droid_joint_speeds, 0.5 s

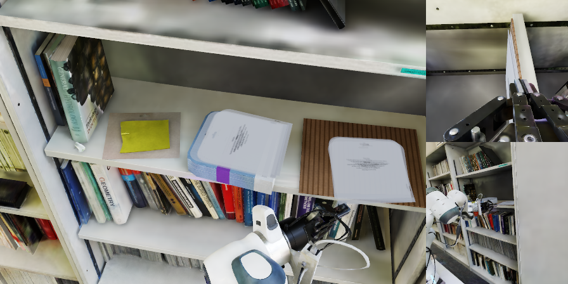R joints 92 -52 -82 -131 -143 85 21, 644 -225 452, 55 -84 0, 1 0 -100, 0. Camera -5 -4 1354, 68 7 -73, 9 -100 -1

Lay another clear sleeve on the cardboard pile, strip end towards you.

[0.08, 0.00, -0.06, 0.08, -0.01, 0.01, -0.01, 1.00]
